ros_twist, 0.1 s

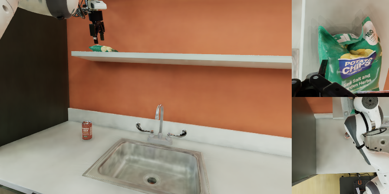R 720 173 577, 39 7 -92, 91 15 39, 88. Camera -84 -352 411, 95 26 -16, 27 -96 5

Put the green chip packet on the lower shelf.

twist: {linear: {x: -0.038, y: -0.006, z: 0.086}, angular: {x: 0.00, y: 0.00, z: 0.00}}
gripper: {position: 0.088}
